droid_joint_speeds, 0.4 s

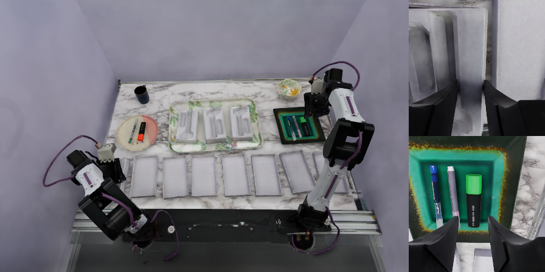R joints -16 119 103 -52 -7 -16, 446 -423 98, 40 1 -92, 2 -100 0, 39. L joints 44 78 45 -40 28 39, 213 434 50, 49 -16 -86, -2 -98 17, 35. Camera -151 58 962, 51 1 -86, -4 -100 -3

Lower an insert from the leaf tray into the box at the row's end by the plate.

[0.00, 0.00, 0.00, 0.00, 0.00, 0.00, 0.53, 0.09, 0.12, 0.09, 0.07, -0.03, 0.12, 0.72]
